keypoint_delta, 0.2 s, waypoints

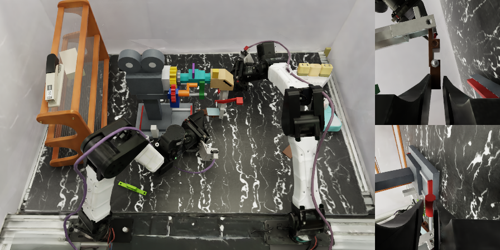R 102 843 680, -86 46 20, 47 88 -1, 13. L 19 836 546, 69 19 70, -25 97 -1, 13. Camera 921, -3 85 52, 100 4 0

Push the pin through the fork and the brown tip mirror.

R500499499506514502494490502 L498498511514490488507514488
